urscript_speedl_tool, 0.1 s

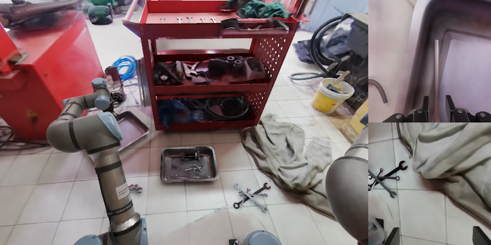R 691 688 352, -38 93 -1, 92 38 3, 88. L -476 907 870, 0 100 0, 83 0 -56, 24. Camera 959, 1 73 69, 100 -1 0

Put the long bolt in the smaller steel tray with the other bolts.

speedl(in_tool([0.000, 0.000, 0.000, 0.00, 0.00, 0.00]), a=5) # right
rq_move(0) # right
speedl(in_tool([0.000, 0.002, 0.024, 0.00, 0.00, 0.00]), a=5) # left
rq_move(185) # left
